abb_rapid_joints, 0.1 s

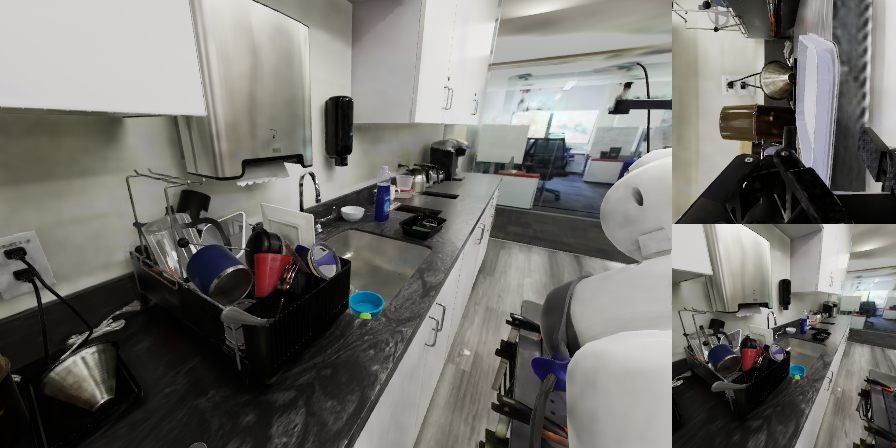R joints 59 88 43 -67 -125 62 48, 320 604 13, 97 -25 -1, -1 -1 -100, 50. Camera 247 570 441, 54 -77 -34, -82 -58 0
MoveAbsJ [59.1,87.6,43.3,-67.3,-125.5,61.9,47.5], vmax, fine, tool0;
g_MoveTo 50.1;

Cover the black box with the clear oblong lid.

MoveAbsJ [60.9,88.8,39.8,-62.5,-124.0,65.3,47.1], vmax, fine, tool0;
g_MoveTo 49.9;
